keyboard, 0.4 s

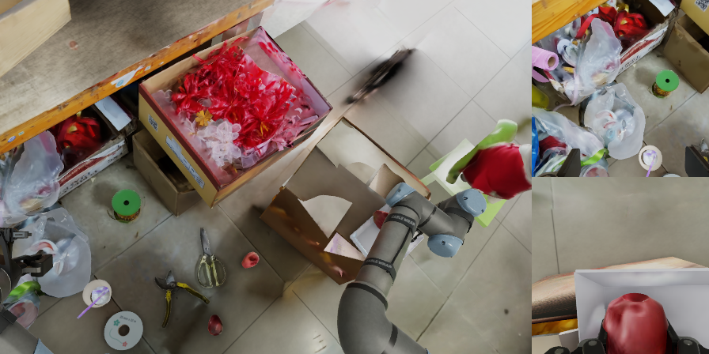R 783 1158 375, -1 100 0, -75 0 -66, 46. L -279 923 188, -5 88 48, 99 0 11, 87. Camera 1525, 23 89 40, 97 -25 0

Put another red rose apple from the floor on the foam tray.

R> l1 z17
